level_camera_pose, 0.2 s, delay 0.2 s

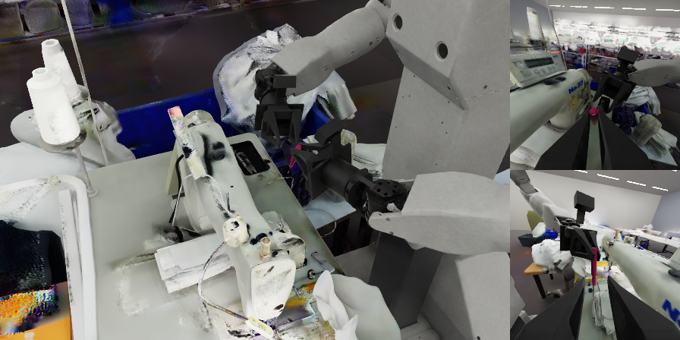R 64 574 751, 17 3 -98, -98 -10 -17, 35. L 79 554 697, -63 8 77, 76 -13 63, 12. Camera 781, 0 65 76, 100 0 0
R516643438517503402402490483035 L520638424437508577576487563012

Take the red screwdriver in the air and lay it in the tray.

R517644435517504402402492483028 L520638424437508577576487563005
